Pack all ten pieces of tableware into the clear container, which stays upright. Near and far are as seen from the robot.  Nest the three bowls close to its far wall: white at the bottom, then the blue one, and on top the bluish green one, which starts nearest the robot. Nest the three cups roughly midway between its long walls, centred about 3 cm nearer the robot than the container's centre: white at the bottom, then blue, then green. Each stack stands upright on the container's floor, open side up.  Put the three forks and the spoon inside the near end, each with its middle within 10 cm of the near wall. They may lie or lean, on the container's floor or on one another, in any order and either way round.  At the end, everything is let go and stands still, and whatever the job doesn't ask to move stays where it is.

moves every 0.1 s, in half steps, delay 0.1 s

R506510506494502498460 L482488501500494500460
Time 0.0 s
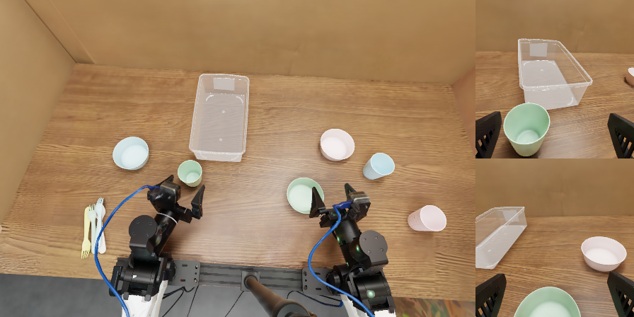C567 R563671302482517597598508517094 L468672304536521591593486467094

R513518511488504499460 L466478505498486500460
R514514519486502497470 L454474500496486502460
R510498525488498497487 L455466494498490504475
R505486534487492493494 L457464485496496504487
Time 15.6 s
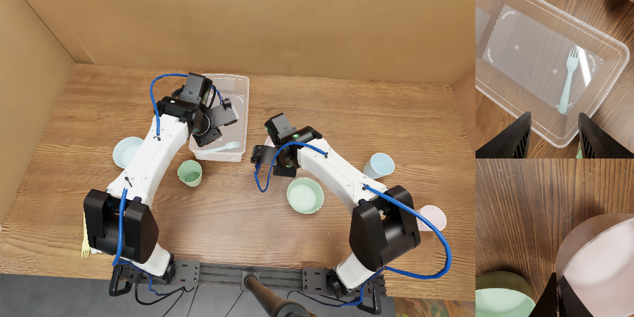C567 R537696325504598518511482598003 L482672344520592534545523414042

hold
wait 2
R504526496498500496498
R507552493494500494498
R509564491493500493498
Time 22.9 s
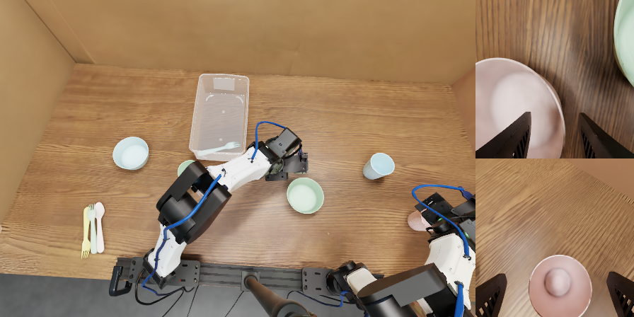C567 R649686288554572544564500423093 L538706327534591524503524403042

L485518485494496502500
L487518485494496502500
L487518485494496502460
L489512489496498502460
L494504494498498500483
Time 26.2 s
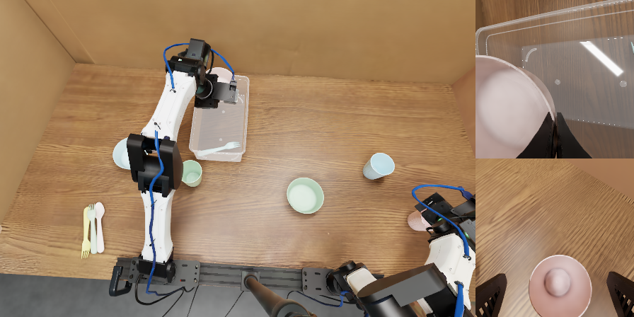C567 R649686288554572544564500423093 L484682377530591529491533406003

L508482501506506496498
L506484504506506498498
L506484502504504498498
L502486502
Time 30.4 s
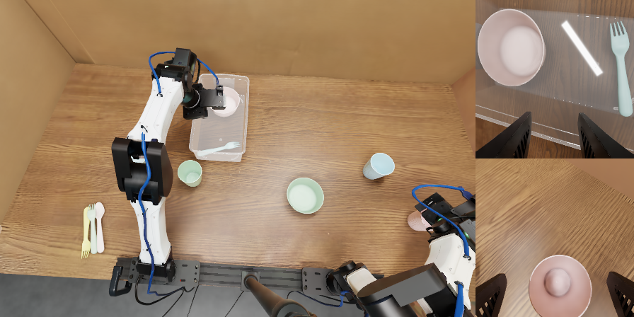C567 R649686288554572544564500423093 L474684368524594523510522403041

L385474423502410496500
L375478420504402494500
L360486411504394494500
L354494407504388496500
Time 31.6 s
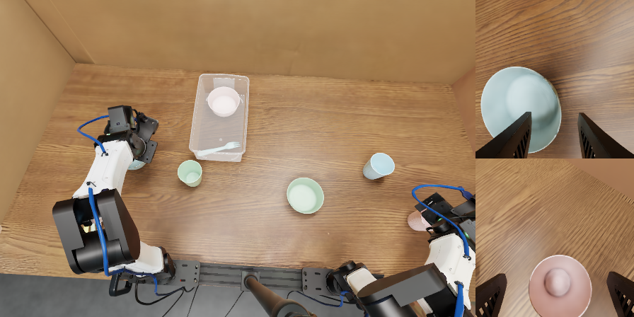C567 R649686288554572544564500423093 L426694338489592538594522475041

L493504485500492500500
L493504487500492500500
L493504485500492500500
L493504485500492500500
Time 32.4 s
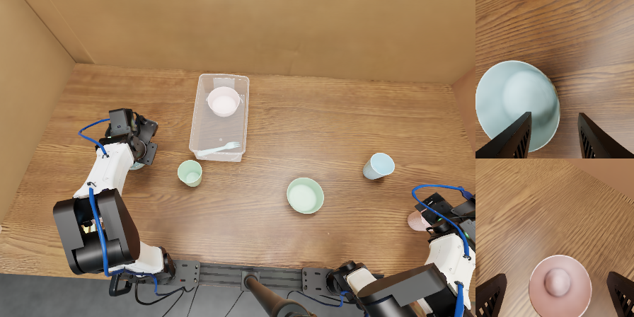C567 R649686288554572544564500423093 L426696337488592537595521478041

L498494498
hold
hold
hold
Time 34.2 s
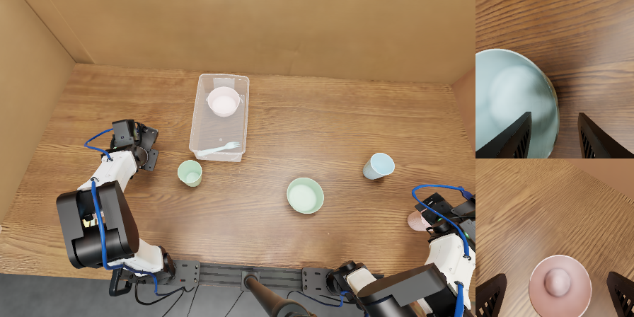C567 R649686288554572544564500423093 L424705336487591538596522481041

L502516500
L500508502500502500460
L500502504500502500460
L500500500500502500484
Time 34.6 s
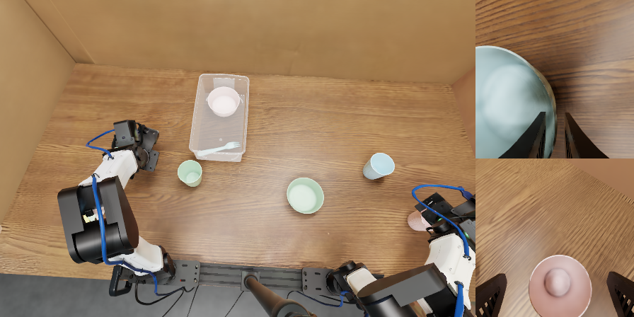C567 R649686288554572544564500423093 L424707336487592537596522480010

L502502498
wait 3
L504502498
L503460518508502501498
L503418538516504505498
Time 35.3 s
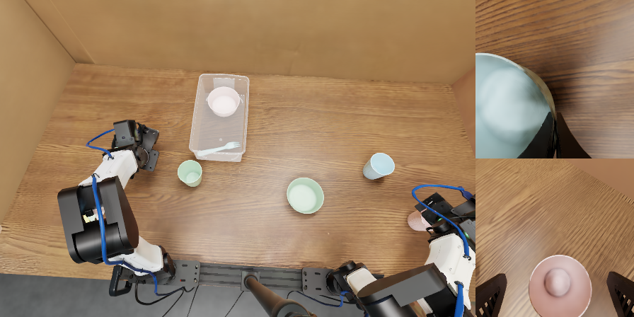C567 R649686288554572544564500423093 L424707336487592537595522480003

L534386551516514505498
L562356569521524506498
L599354588521536506498
L622370593516542505498
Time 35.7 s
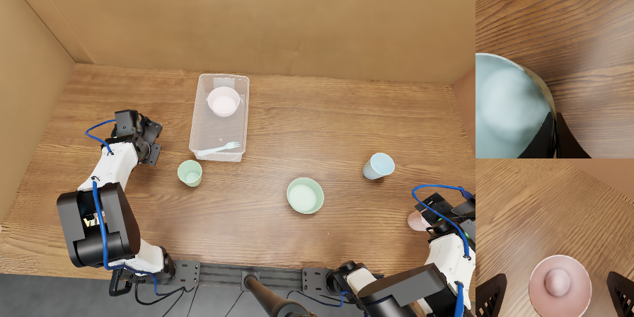C567 R649686288554572544564500423093 L430697339490593536594521472003

L634382596516550505498
L640394597514554505498
L642410593512558505498
L646414593514562505498
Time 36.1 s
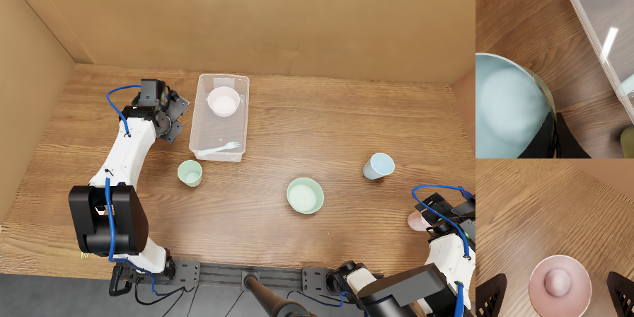C567 R649686288554572544564500423093 L451681353498591542583525450003

L641420587514560503498
L637426581514560503498
L628440572512554501498
L624450566512550501498
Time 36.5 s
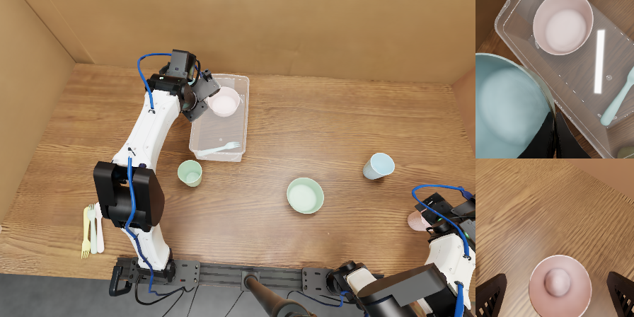C567 R649686288554572544564500423093 L471671366509590544563529428003

L612476549506542502498
L603498536502536502498
L584528525500530500498
L570546524502528498498
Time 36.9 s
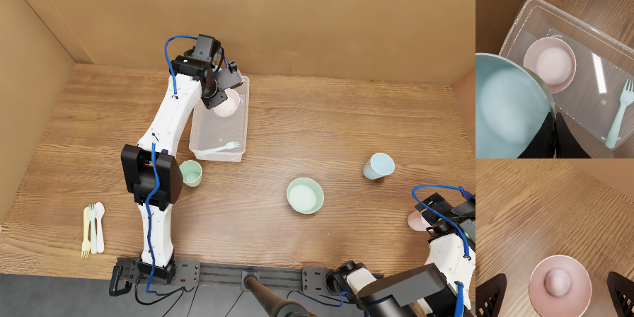C567 R649686288554572544564500423093 L486671374516590540547529417003

L546530524508518497498
L530506522512512497498
L521492508510506497498
L518492499504506498498
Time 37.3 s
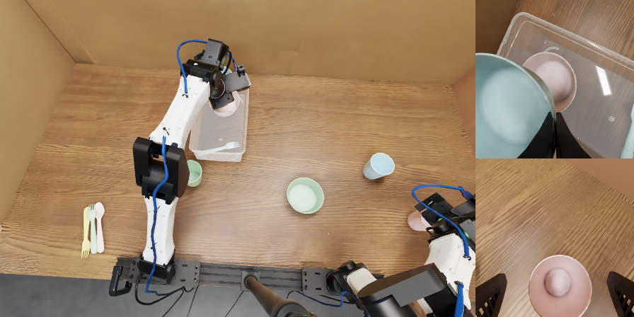C567 R649686288554572544564500423093 L490678379519589542541531414003

L518490495
L518484497504504498498
L518484497504504496498
L518484497
L518486497
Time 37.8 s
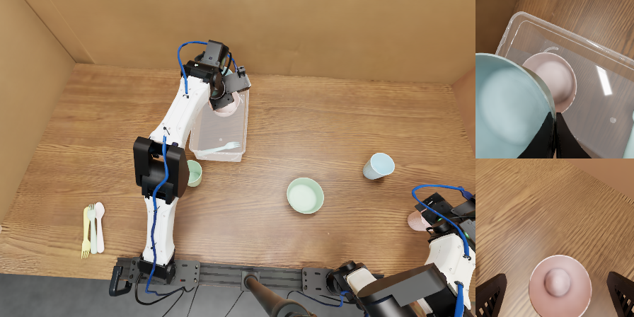C567 R649686288554572544564500423093 L491679379519589542540532414003

L514486497
L510486497
L504486500
L500486500
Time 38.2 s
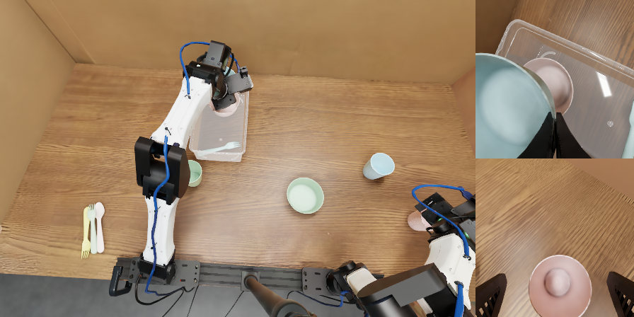C567 R649686288554572544564500423093 L493679378521589541539531413003

L500486500
L500488500
L498488500
L498488500
L500490500
L500496500
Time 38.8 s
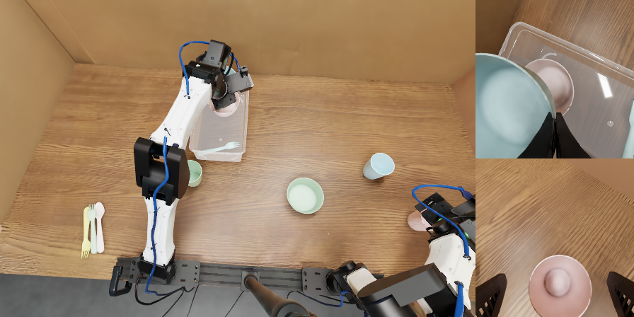C567 R649686288554572544564500423093 L493677378521588542539532414003

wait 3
L508530505494500502498
L519560511490500505498
L519584515488500505498
L516608519485500507498
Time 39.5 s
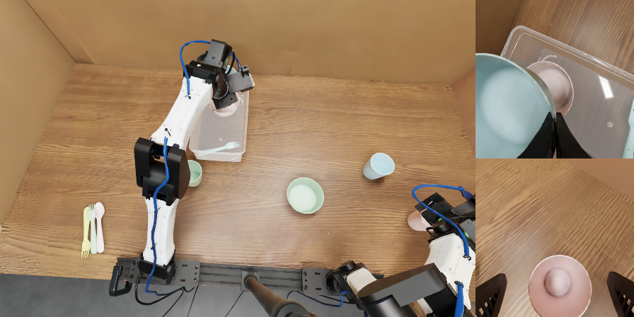C567 R649686288554572544564500423093 L494678378522588542538532413003

L505618518481498510498
L499614518483496509498
L497596514487496507498
L497584512489496507498
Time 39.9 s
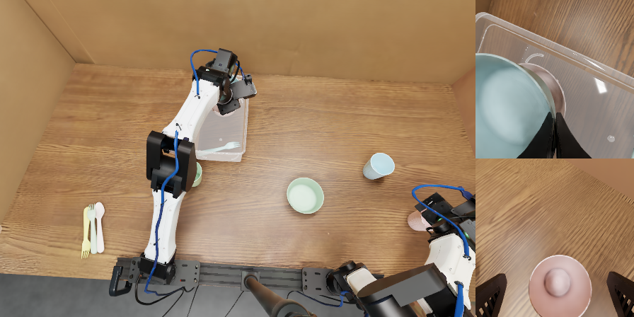C567 R649686288554572544564500423093 L496691380520592535537526411003

L497570514491496507498
L497562512492496505498
L495552508492496505498
L494546506494496504498
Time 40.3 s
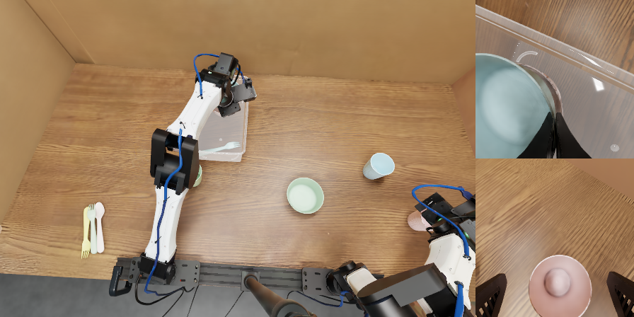C567 R649686288554572544564500423093 L496696380519593533537524410003

L494544506494496504498
L493544507494496504498
L492544505494496504498
L492544505494496504498
L492540505494496504532
L492528505494498504532
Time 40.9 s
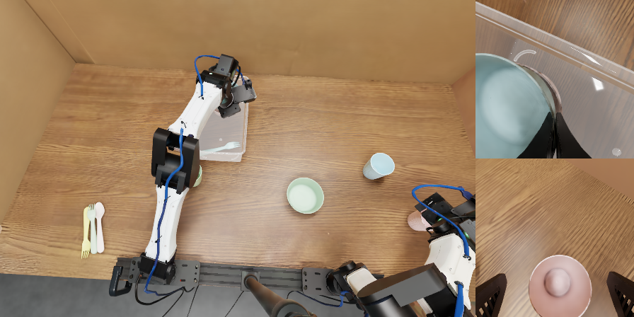C567 R649686288554572544564500423093 L496699381518593532537523410009

L494508504498498502519
L496498502
L498462504506500498500
L501430508512500497500
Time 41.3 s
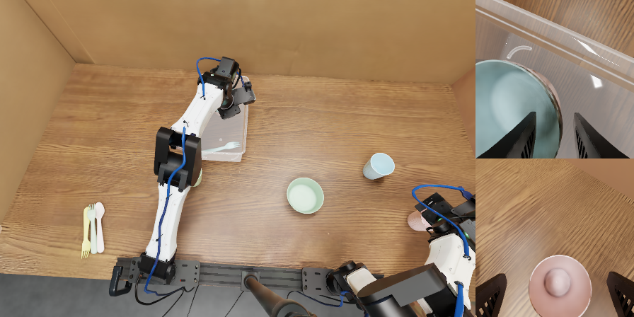C567 R649686288554572544564500423093 L496702381516594530538523410033

L508396501514500495500
L516368497515500493500
L537354457507498489500
L558350421497494488500
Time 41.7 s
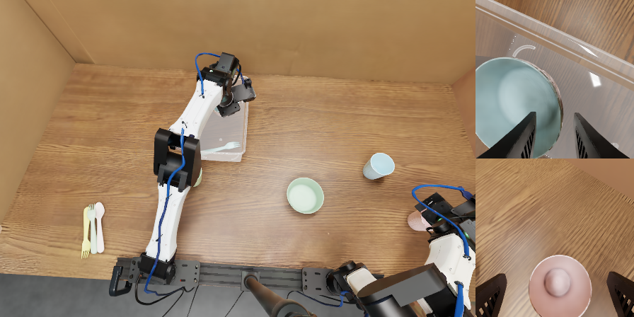C567 R649686288554572544564500423093 L495695380516594530538522410033

L585382385489488485509
L600418372487482483509
L599460356478476482500
L594488352472472482500
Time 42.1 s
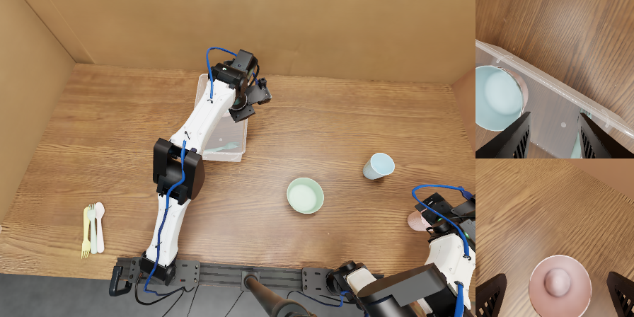C567 R649686288554572544564500423093 L508681363518595524543514411042

L593502356474468478500
L593502358476466476500
L595500356478464476500
L595500356480464476500
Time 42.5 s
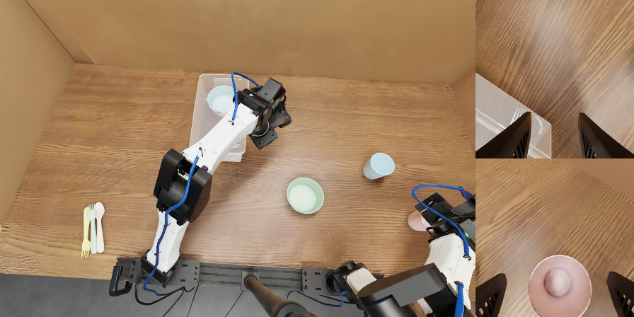C567 R649686288554572544564500423093 L524686341522596515555500416042

L589506360482466475500
L581514365480466478500
L563518391482466481500
L549522414487468485500
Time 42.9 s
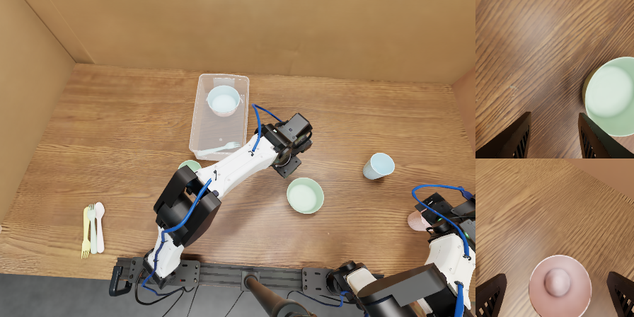C567 R649686288554572544564500423093 L541690321531594512565488425042

L528518452491476489500
L512512479495484490500
L500500494500490494500
L491500491
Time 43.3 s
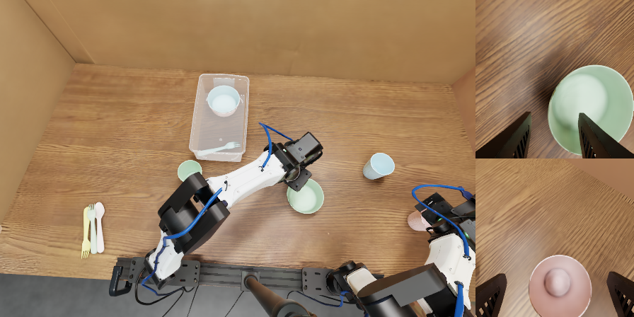C567 R649686288554572544564500423093 L548694314536593512571481433042

L489498489
L491496489
L491496489
L491496489
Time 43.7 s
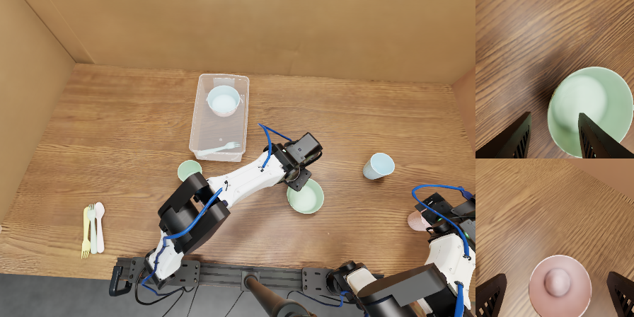C567 R649686288554572544564500423093 L548695314536592513573480435042

L493492491
L498486494
L502484498
L502490500
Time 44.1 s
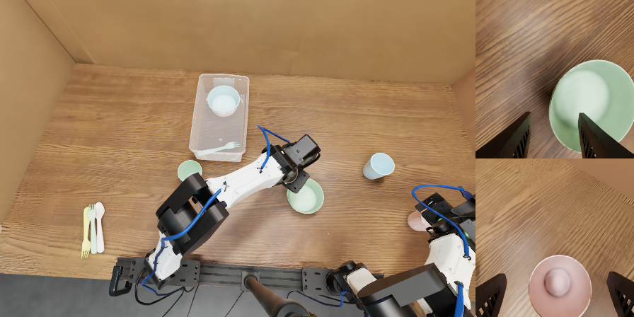C567 R649686288554572544564500423093 L547695313536593512573480435042

hold
hold
hold
L496526494498500502500
L489552489496500504500
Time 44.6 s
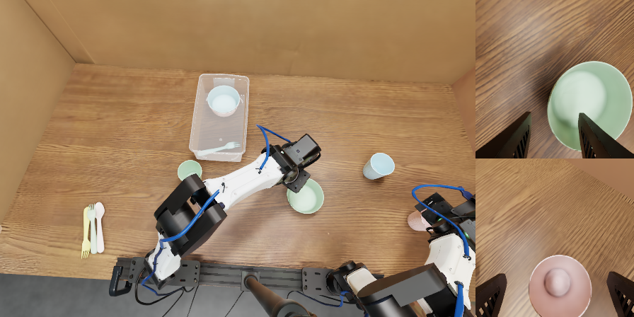C567 R649686288554572544564500423093 L547694313537592513573480434042

L487562489494500504500
L491562493496500504500
L498556498
L496558498496500504500
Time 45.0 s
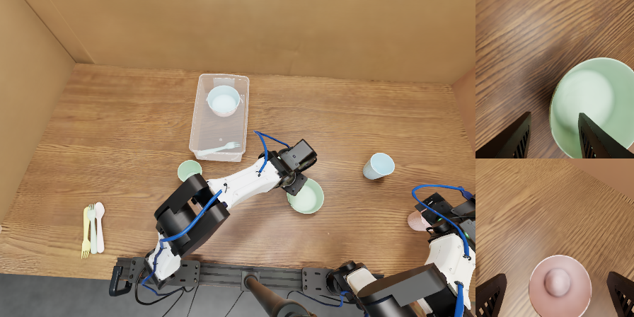C567 R649686288554572544564500423093 L547699313538591514572480434042

L496556496494500506500
L494558494493500509500
L492552495493500509460
L492546495493500509460
